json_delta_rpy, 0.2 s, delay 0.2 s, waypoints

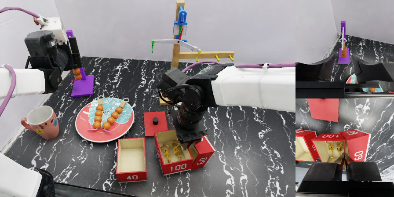R 221 -35 75, 26 8 -96, 35 -94 2, 4. L 433 396 207, 94 31 -15, 31 -95 0, 61. Camera -106 12 552, 72 13 -68, 16 -99 -2

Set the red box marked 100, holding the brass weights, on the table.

{"right": {"position": {"x": 5.6, "y": 4.3, "z": -22.4}, "rotation": {"roll": 1.2, "pitch": -2.7, "yaw": -2.1}, "grip": 0.00}, "left": {"position": {"x": 0.1, "y": -0.5, "z": 0.1}, "rotation": {"roll": 0.4, "pitch": 0.2, "yaw": -0.1}, "grip": 0.69}}
